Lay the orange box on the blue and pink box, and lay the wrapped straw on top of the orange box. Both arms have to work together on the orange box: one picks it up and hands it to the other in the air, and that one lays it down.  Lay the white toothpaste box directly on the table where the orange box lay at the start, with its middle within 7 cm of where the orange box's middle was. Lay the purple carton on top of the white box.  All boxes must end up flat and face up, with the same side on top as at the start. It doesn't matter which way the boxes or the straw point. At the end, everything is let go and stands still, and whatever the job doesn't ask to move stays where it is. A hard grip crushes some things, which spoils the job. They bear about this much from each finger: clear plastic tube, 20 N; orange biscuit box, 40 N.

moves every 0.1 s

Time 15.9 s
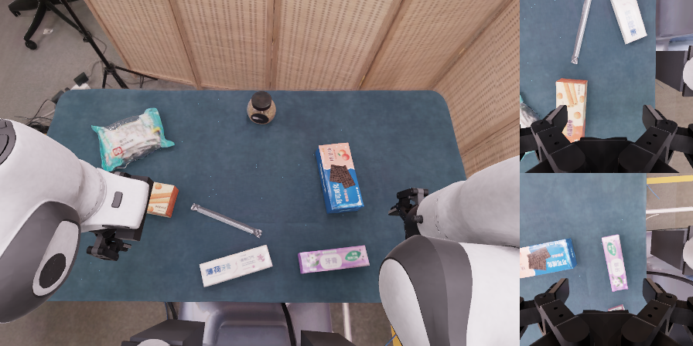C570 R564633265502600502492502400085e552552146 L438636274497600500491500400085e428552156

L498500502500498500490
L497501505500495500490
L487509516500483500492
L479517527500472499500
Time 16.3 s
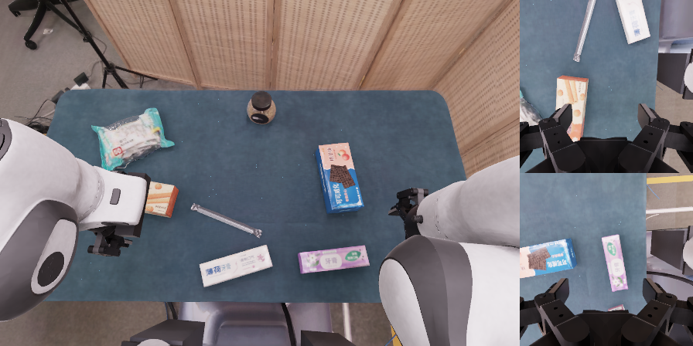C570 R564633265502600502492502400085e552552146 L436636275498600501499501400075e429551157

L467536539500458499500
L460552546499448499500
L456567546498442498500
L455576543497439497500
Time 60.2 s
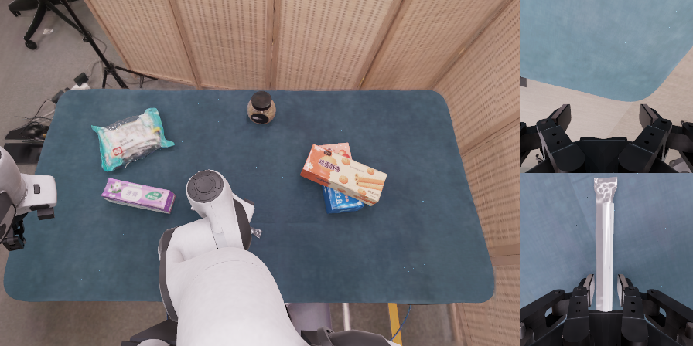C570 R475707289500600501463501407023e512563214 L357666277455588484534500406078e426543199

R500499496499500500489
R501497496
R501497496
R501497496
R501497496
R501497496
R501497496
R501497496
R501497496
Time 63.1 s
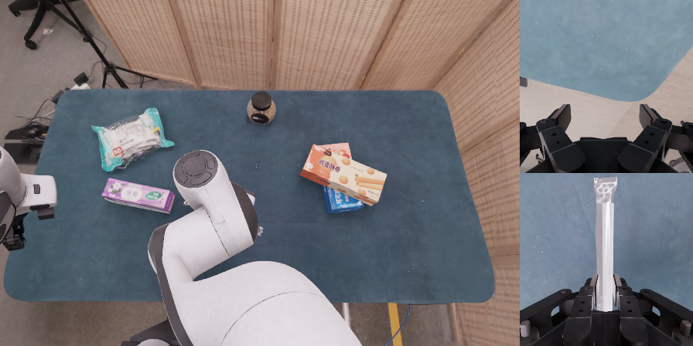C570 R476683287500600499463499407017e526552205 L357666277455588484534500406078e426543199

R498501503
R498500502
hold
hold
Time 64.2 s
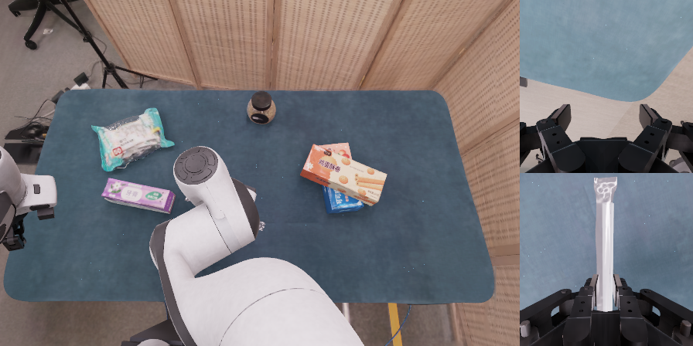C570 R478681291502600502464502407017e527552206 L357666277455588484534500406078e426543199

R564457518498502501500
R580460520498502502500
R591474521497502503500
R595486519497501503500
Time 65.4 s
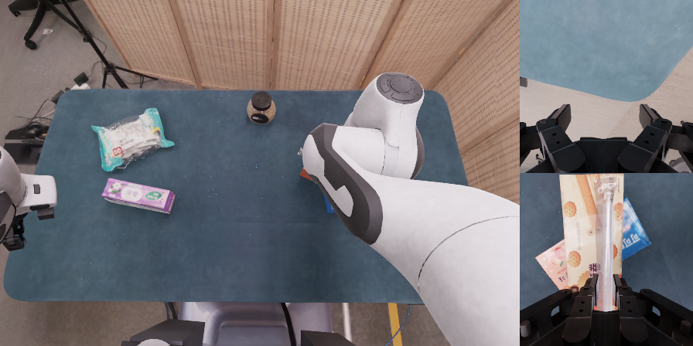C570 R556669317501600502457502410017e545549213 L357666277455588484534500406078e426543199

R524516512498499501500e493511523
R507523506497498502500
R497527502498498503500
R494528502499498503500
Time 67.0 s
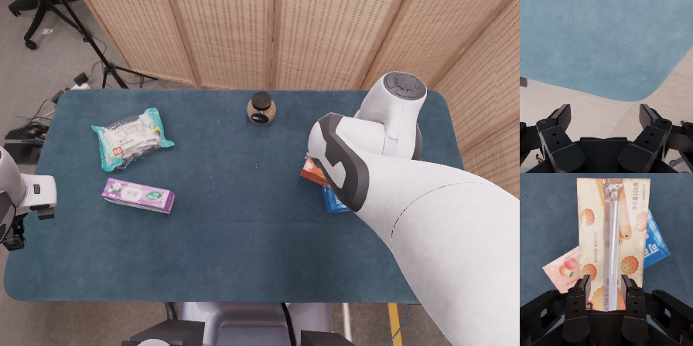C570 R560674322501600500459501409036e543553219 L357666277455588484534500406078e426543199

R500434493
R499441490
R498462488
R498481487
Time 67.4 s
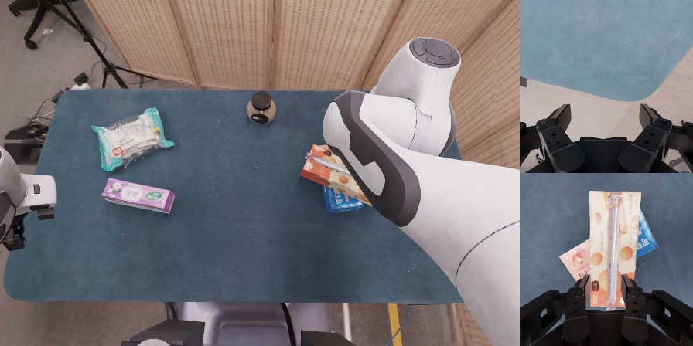C570 R560658323499600502459501409036e549549212 L357666277455588484534500406078e426543199

R499494488
R500499489498501498500
R500500490498501498500
R501500490498501498500
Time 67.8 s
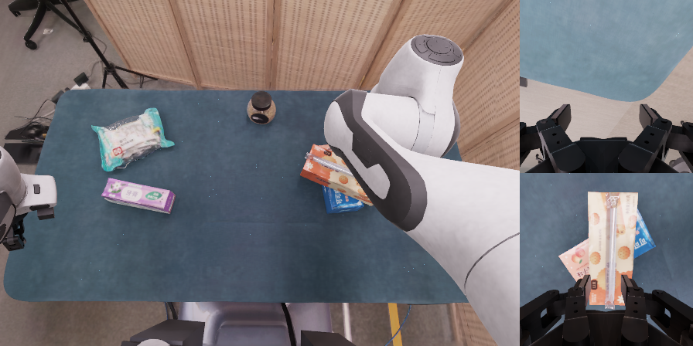C570 R560657322499600501459501409036e550548211 L357666277455588484534500406078e426543199

R500500491
R500499493
R500498495
R500498497
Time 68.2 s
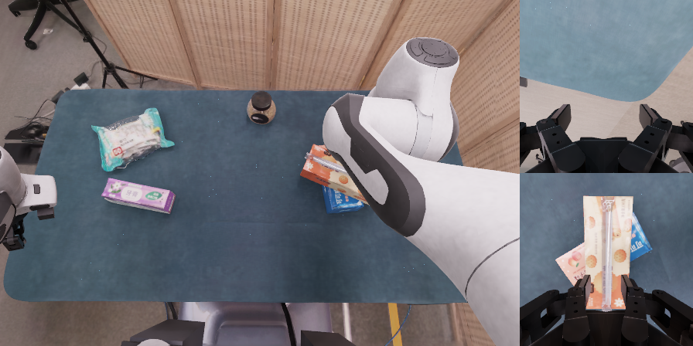C570 R560657320501600500458500409036e550548210 L357666277455588484534500406078e426543199

R500498499
hold
hold
hold
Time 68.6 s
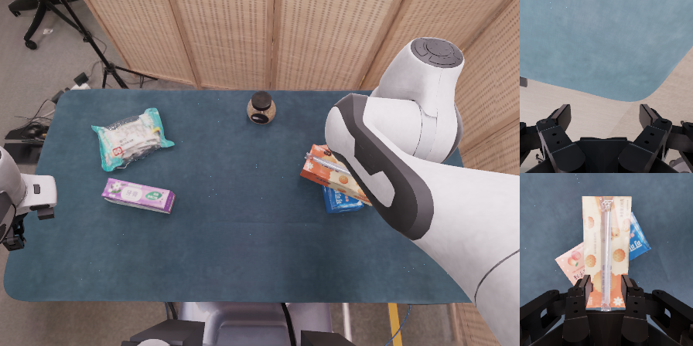C570 R560656320500600500458500409036e551548209 L357666277455588484534500406078e426543199

hold
hold
hold
hold
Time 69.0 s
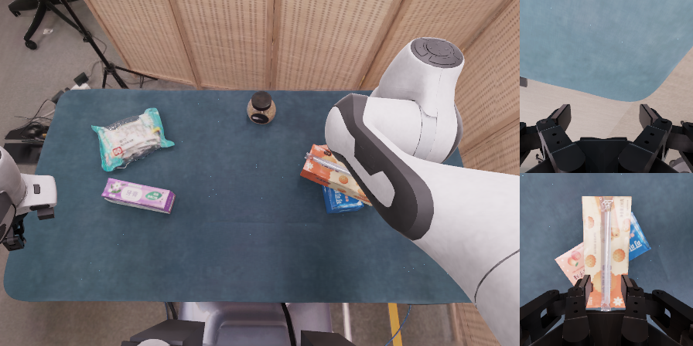C570 R560656320500600500458500409036e551548209 L357666277455588484534500406078e426543199

hold
hold
hold
hold
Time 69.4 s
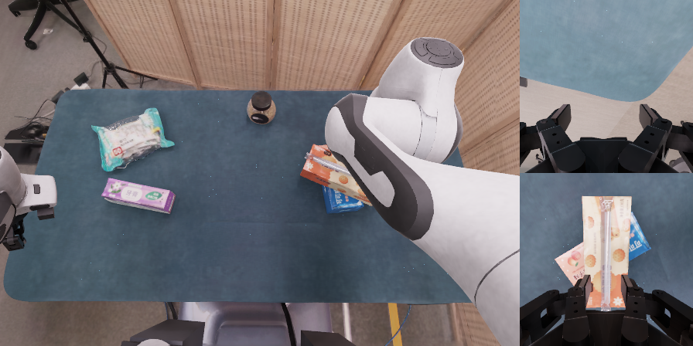C570 R560656320500600500458500409036e551548209 L357666277455588484534500406078e426543199

hold
hold
hold
hold
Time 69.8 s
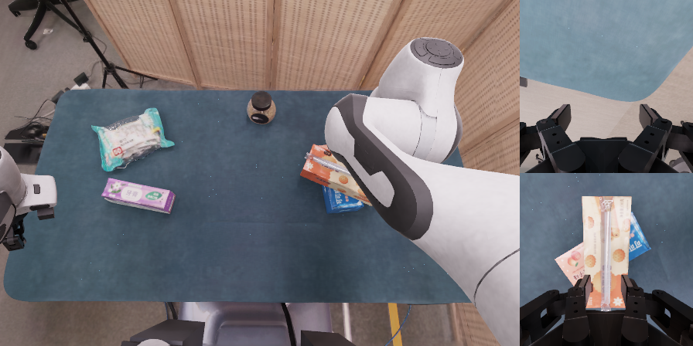C570 R560656320500600500458500409036e551548209 L357666277455588484534500406078e426543199

done
